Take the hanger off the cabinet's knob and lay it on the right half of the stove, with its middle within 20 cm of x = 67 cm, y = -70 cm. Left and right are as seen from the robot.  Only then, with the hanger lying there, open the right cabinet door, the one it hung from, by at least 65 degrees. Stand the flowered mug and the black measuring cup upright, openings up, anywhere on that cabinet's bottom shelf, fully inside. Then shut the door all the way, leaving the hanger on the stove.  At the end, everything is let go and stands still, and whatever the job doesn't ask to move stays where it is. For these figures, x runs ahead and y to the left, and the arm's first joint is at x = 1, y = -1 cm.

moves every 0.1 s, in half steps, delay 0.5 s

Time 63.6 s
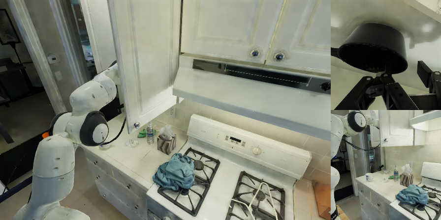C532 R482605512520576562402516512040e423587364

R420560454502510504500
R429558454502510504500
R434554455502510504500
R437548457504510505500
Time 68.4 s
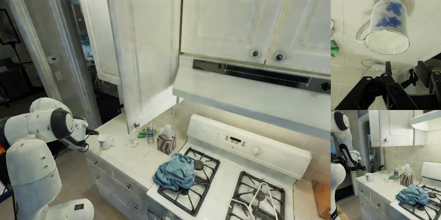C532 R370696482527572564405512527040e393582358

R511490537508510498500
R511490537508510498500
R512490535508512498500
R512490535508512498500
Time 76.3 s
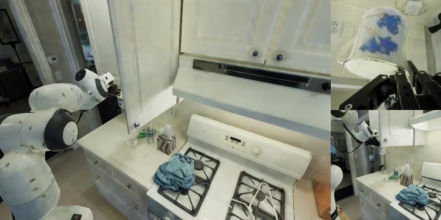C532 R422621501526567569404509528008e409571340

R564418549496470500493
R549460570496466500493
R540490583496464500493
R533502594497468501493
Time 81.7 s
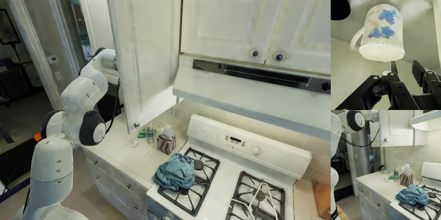C532 R457584515508568573401511501026e421584361

R464514391486496501495
R468512407487496499500
R466508404487496499500
R464506403487496499500
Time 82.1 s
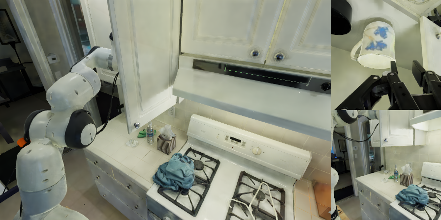C532 R454584504507572569400510500025e418576350

R463502397487494499500
R462496395488494497500
R460490394489494498495
R460484394489494498495
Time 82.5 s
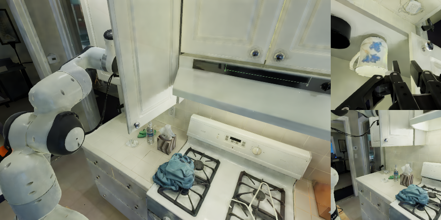C532 R450584492506575566400509499019e415571338

R459480395490494497494
R459474400490494497500
R460468402492494498500
R459464407492494498500
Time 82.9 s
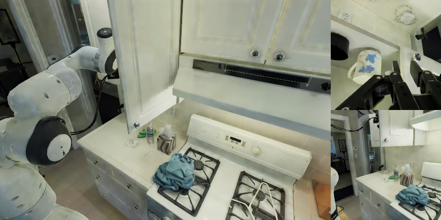C532 R446584478505578562400507498019e412568327

R459458411492494498500
R458454413493494496500
R454436404495494497494
R448420394495494497494
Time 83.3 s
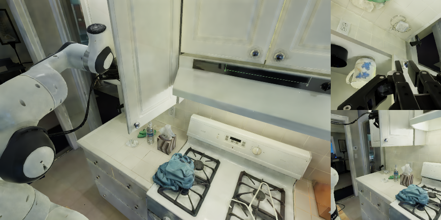C532 R441581464503580559400507497012e408566315

R448404382497494498493
R449392378498494499500
R462388374
R475388372499496502500
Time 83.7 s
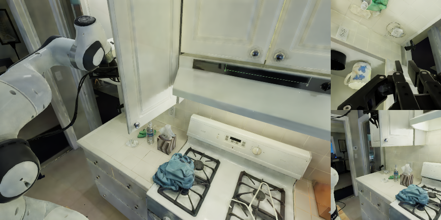C532 R437575450502582557400506495012e405567305

R494408388
R511424402498496503500
R525442417496494502490
R533452427497494501496
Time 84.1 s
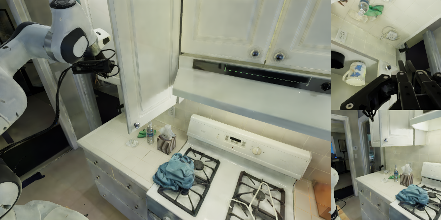C532 R430563432501583556400507493004e402568294

R543460430498492499496
R549464431498492499500
R555472430497492498500
R560476433497492498500
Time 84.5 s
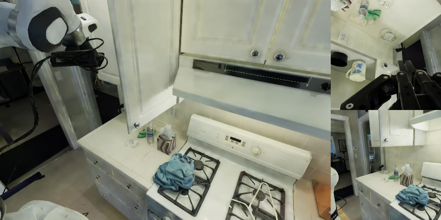C532 R429552414500582557400505493004e401571286

R566482439499492497500
R570486443499492497500
R577492455499492497500
R579498463498490499500
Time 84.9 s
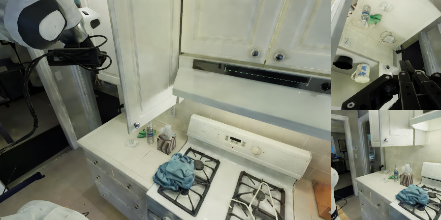C532 R436548402498583556400503492000e401572283

R583506481497490498500
R586512495497488498500
R585518517497488498500
R579520532497488498500
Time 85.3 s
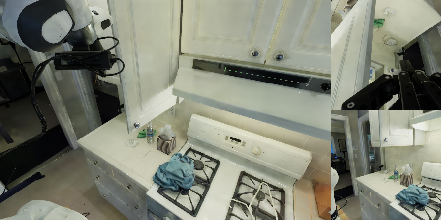C532 R447548392497582556400502491000e402573280

R558510536498490496500
R547504543498490496500
R537498544500492496500
R535492543501492494500
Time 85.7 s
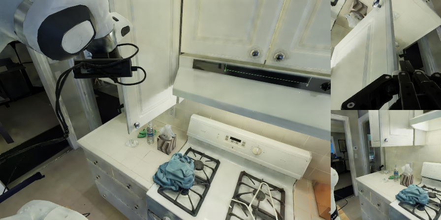C532 R459551386494582556401501489000e405573280

R532490540501492494500
R527488537501492494500
R524484535501492494500
R520482533503494495500
